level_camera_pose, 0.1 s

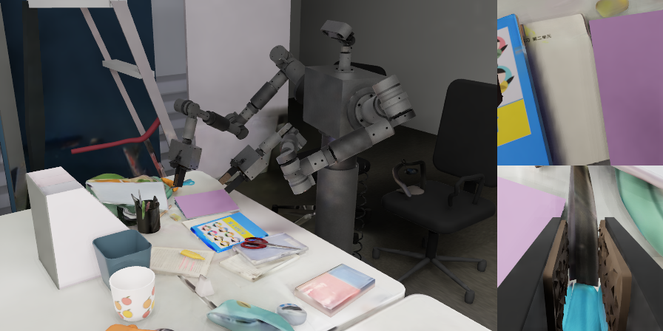R -277 771 1910, -22 96 -20, -66 0 75, 13. L -82 716 1762, -73 65 -23, -30 0 95, 77. Camera 846, 0 34 94, 100 0 0
R431693728478596480434500575013 L479679690427565477470500595077

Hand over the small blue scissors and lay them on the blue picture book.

R432693726478596482437500578000 L479679690427565477470500595078
